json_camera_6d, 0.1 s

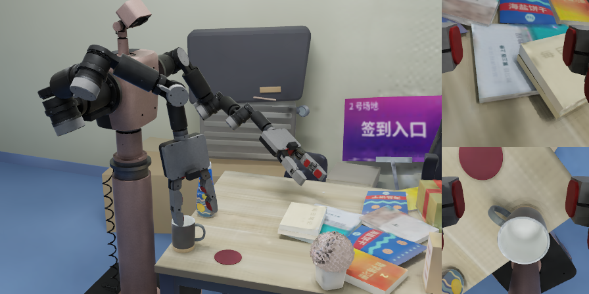R -79 221 1659, 15 94 30, -85 28 -45, 106. L 352 121 1980, 55 68 -49, -74 13 -66, 106. Camera 931, 0 -94 -34
{"right": {"position": [-0.079, 0.221, 1.659], "rotation": [0.505, 0.186, -0.843, -0.849, 0.281, -0.446], "gripper": 0.106}, "left": {"position": [0.352, 0.121, 1.980], "rotation": [0.381, -0.724, -0.574, -0.742, 0.131, -0.658], "gripper": 0.106}}

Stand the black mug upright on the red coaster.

{"right": {"position": [-0.087, 0.223, 1.673], "rotation": [0.638, 0.132, -0.759, -0.753, 0.313, -0.579], "gripper": 0.106}, "left": {"position": [0.352, 0.121, 1.980], "rotation": [0.381, -0.725, -0.574, -0.742, 0.131, -0.657], "gripper": 0.106}}
